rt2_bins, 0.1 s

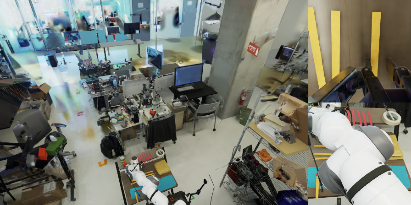R 750 188 20, 3 3 -100, 100 4 4, 31. Camera -528 370 2040, 77 -27 -57, -33 -95 0

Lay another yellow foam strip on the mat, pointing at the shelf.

0 128 128 127 128 128 128 167
